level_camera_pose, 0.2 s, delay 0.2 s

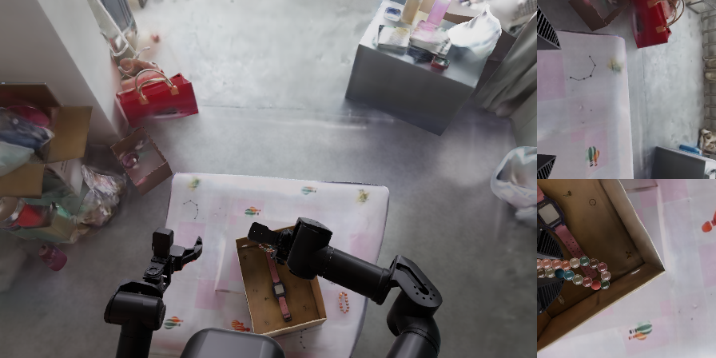R 43 1218 366, -21 96 19, 31 -12 94, 19. L -243 1197 413, 19 58 79, 98 -2 -22, 94. Camera 1401, 1 89 45, 100 -1 0
R511804341479596519531488594019 L439799353519558579598498478094

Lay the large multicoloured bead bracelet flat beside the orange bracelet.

R526805341480595525544486589000
